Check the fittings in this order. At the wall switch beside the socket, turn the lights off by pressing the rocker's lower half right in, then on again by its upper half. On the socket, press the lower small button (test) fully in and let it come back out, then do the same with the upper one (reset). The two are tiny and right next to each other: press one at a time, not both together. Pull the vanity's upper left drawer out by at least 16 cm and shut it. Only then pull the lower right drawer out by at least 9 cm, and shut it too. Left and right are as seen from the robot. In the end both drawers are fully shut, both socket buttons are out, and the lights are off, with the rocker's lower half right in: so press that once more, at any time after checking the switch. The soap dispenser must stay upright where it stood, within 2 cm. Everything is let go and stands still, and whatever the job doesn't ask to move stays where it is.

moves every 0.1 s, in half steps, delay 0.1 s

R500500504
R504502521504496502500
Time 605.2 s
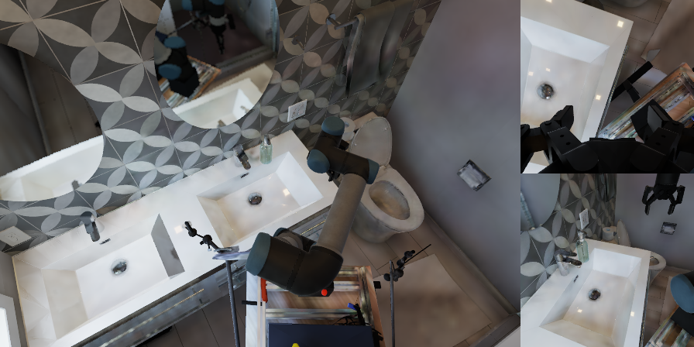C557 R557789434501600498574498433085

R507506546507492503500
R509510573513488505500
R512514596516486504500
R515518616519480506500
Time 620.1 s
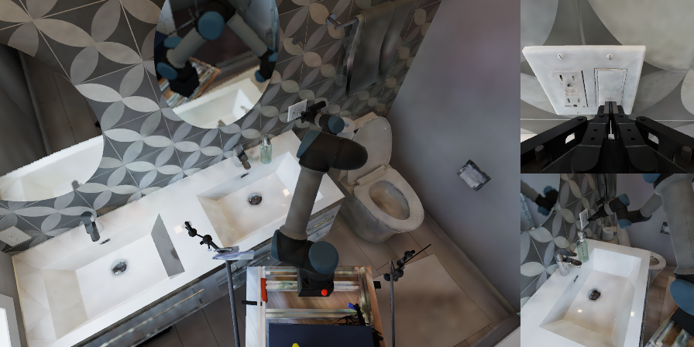C557 R551835558458554573586499550001

R498508499
R498508499
R498508499
R498506499
R498504499
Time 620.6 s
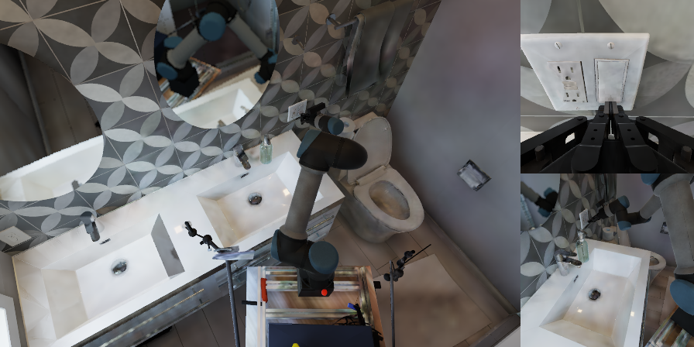C557 R551836558458554573586500550001

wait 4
R499500502
R498500504
R498500504
R498500506
R498500504
hold
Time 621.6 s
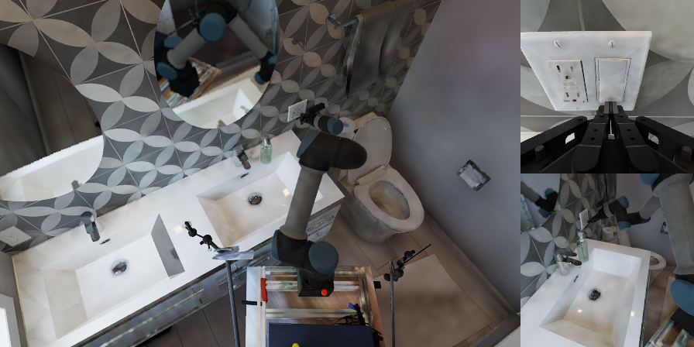C557 R550836559458554572586500550001

hold
R499498502
hold
R499498502
hold
R499500502
R499500502
hold
R499498502
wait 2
R500500500
hold
R501500498
R502498496
R502498494
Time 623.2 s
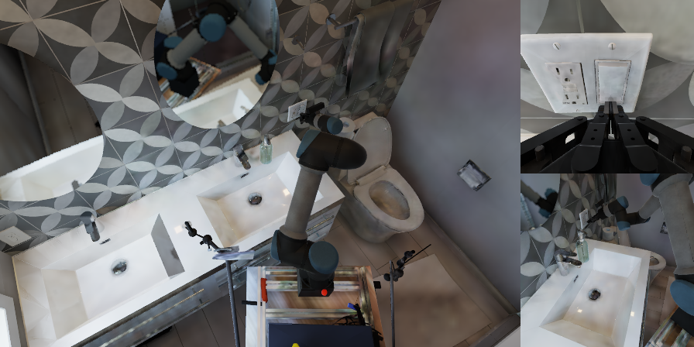C557 R550836559458554572586500550001

R502496496
R503494497
R504490495
R508488492
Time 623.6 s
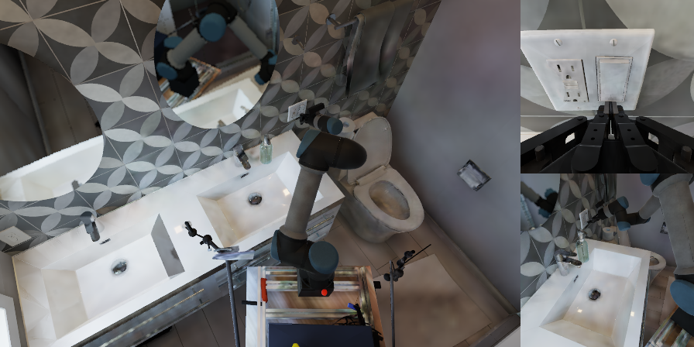C557 R550837558458555572586500550001

R506488492
R504490495
R503492497
R503494499
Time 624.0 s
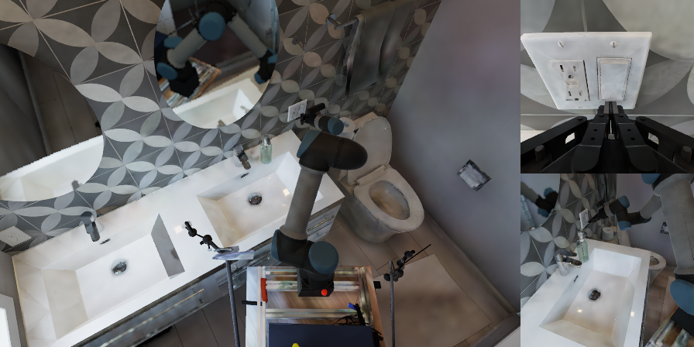C557 R551836557458555572586500550001

R503494499
R503494499
R503494499
R502496501
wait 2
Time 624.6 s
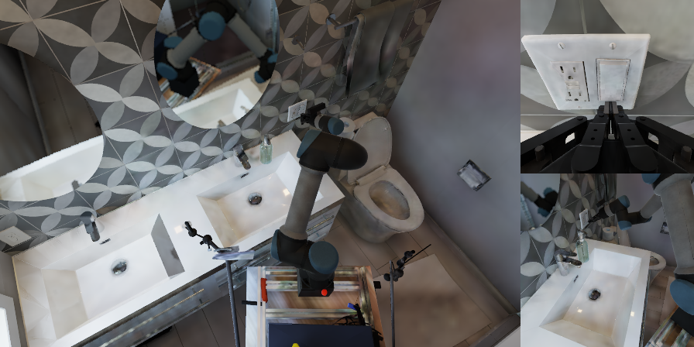C557 R551835557458554572586500550001

R478492491
R437480474
R421476465
R446484478
R483494493
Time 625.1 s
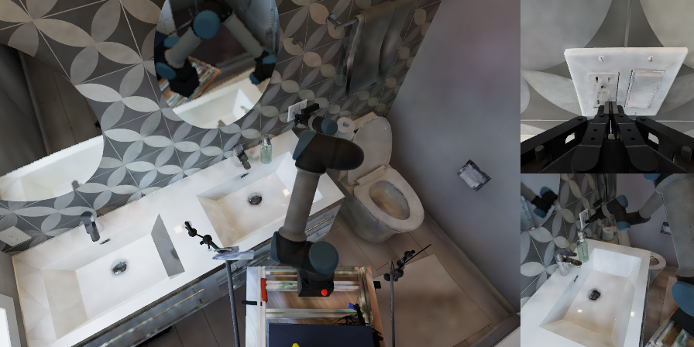C557 R541832553458554572586500550001

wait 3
R497500503
R497500503
R497500503
R499504502
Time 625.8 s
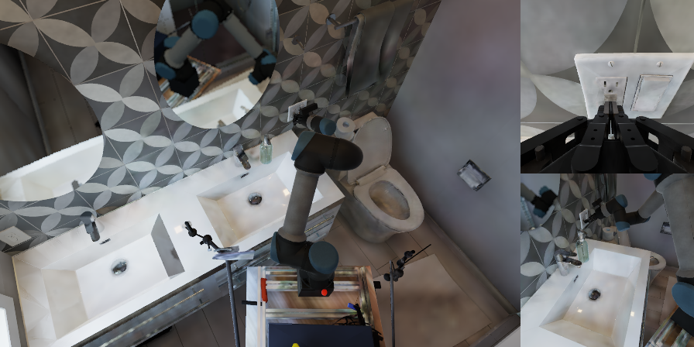C557 R540831553458554573586500550001

R499504502
hold
R499502502
hold
hold
R497502501
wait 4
R499502502
hold
hold
R500500500
R500500500
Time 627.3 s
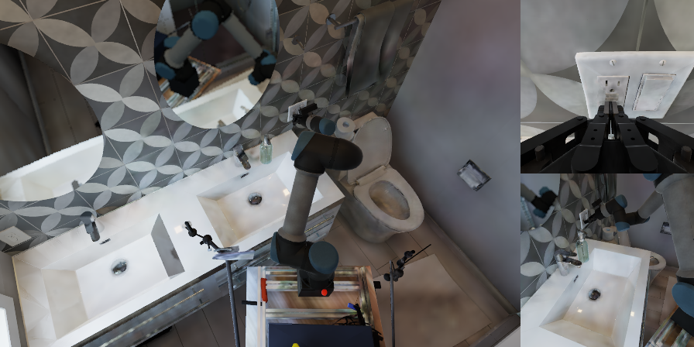C557 R540832553458554572586500550001

hold
hold
R502498496
R502496494
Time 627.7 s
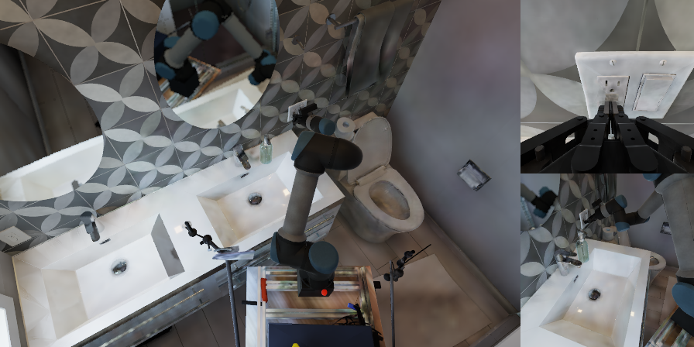C557 R540832553458554572586500550001

R504492495
R504486495
R503484497
R503484499
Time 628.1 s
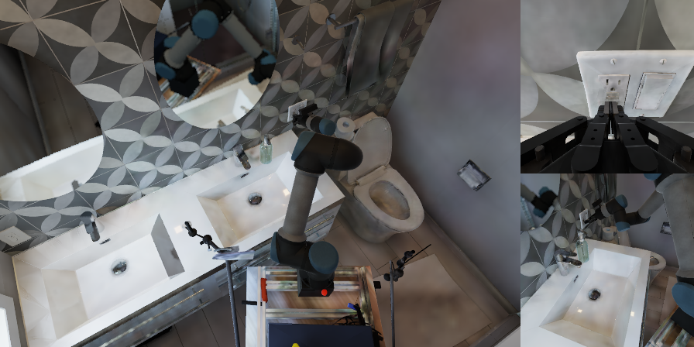C557 R540831552458555572586500551001

R503488499
R503490499
R503492499
R504492502
R504492502
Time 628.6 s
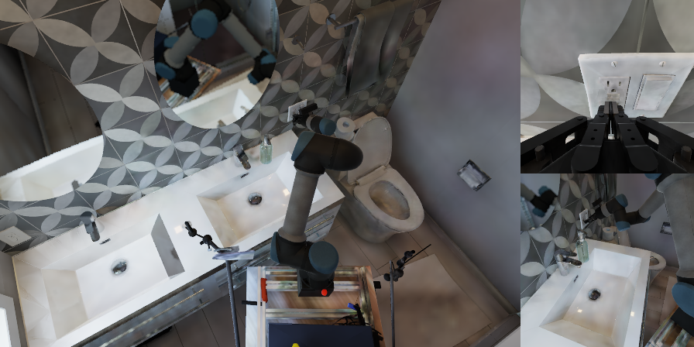C557 R540831552458555572586500550001

R502494501
R502496501
hold
hold
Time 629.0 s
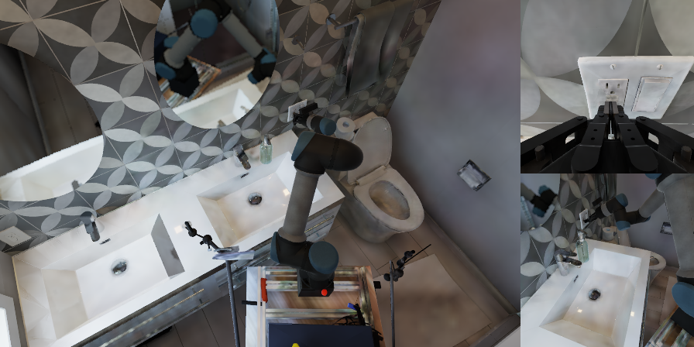C557 R540830552458554573586500550001

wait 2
R499498502
R498498504
R500498506
R498500504
R497502503
R497504501
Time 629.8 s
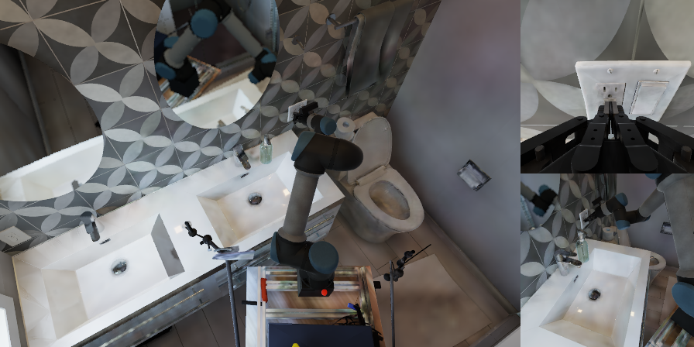C557 R541829553458554573586500550001

R497506501
R497506501
R496506500
R497504501
R497504501
R497504501
R497504501
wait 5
R499502502
hold
R500500500
R500500500
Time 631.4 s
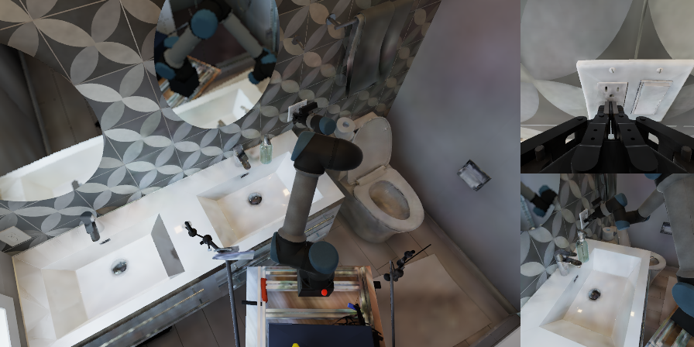C557 R540830553458554572586500550001

hold
hold
R502496496
R504494495
R506490492500500500531
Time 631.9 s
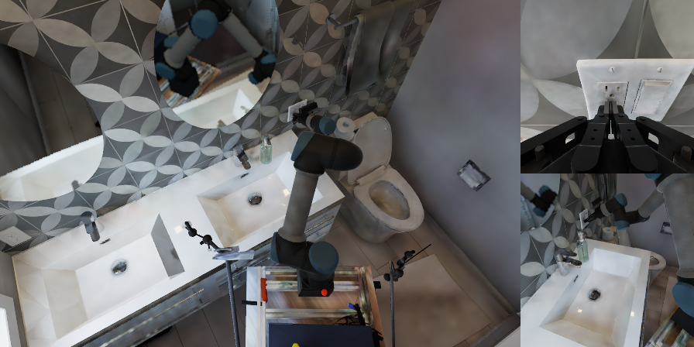C557 R540830553458555572586500550001

R509486489500500500531
R512480481500500500531
R515478478500500500518
R517474475502500501506
